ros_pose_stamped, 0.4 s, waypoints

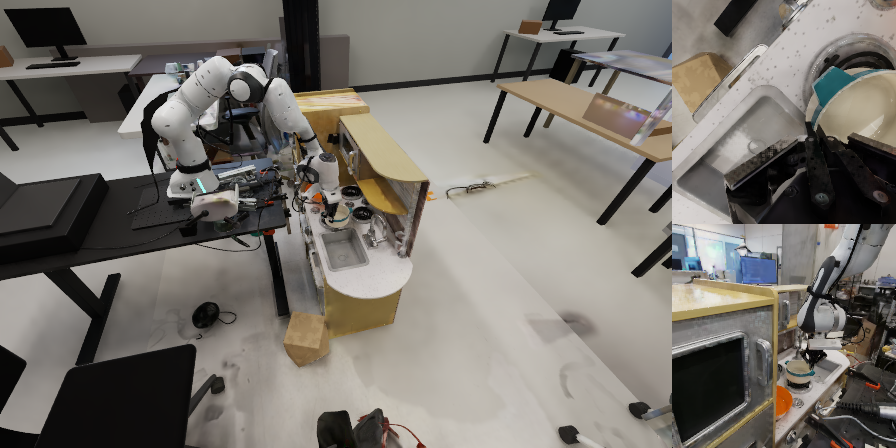R 561 -206 68, 3 3 -100, 65 76 4, 4. Camera 339 -1246 999, 17 72 -67, 97 -23 0
pose: {position: {x: 0.5610, y: -0.2057, z: 0.0684}, orientation: {x: 0.347, y: 0.938, z: 0.021, w: 0.006}}
gripper: {position: 0.0035}

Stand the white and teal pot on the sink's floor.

pose: {position: {x: 0.5643, y: -0.2264, z: 0.0980}, orientation: {x: 0.301, y: 0.953, z: 0.000, w: -0.018}}
gripper: {position: 0.0000}
